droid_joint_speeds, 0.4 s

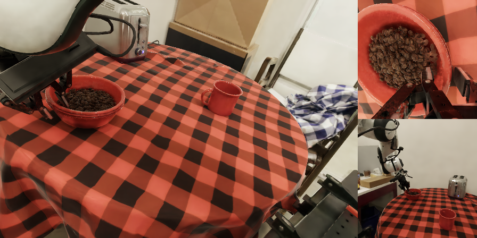R joints 18 52 22 -84 -50 119 45, 615 326 49, 17 -36 -92, -27 88 -40, 35. Camera 186 419 349, 57 -60 -55, -59 -77 24

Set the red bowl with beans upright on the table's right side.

[-0.45, -0.04, 0.29, -0.18, 0.32, 0.32, -0.38, 0.61]
